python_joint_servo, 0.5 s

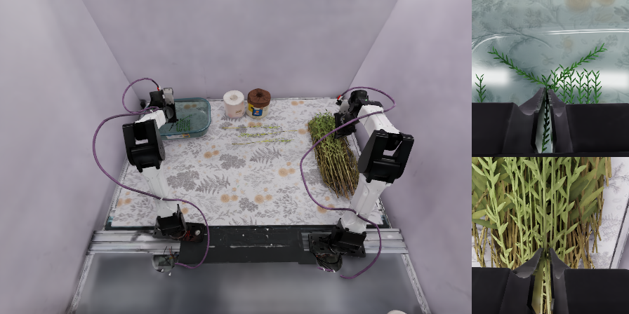R joints -7 124 104 -48 -6 -11, 476 -357 67, 38 4 -92, 9 -100 0, 6. L joints 16 123 88 -7 6 6, 539 446 56, 74 10 -67, 14 -99 0, 5. Camera -145 41 850, 51 7 -86, 9 -100 -3
right.servo_j([-0.130, 2.172, 1.812, -0.832, -0.099, -0.200])
right.gripper.move(0.006)
left.servo_j([0.280, 2.152, 1.540, -0.128, 0.106, 0.104])
left.gripper.move(0.005)

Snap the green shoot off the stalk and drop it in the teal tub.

right.gripper.move(0.000)
left.servo_j([0.279, 2.152, 1.549, -0.130, 0.104, 0.103])
left.gripper.move(0.000)
